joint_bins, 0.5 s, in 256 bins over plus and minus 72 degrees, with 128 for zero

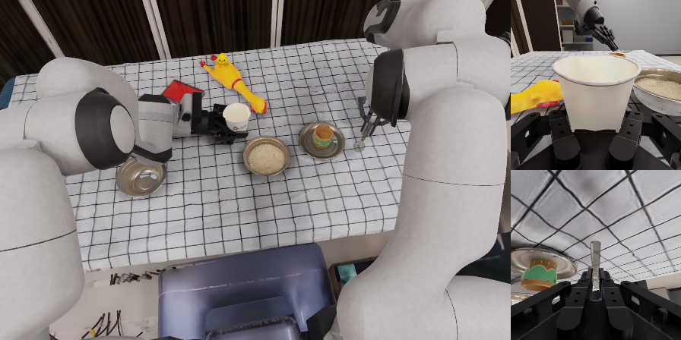R joints -12 51 -17 -80 21 83 -39, 504 -423 60, -55 46 -70, -65 -76 1, 8. L joints -1 57 -9 -92 -80 108 102, 603 -72 30, -9 -97 -22, -100 9 0, 55. Camera -7 -3 819, 49 -9 -87, -17 -98 0

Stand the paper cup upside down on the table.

126 135 130 130 128 133 127 0 128 116 128 120 128 127 101 164
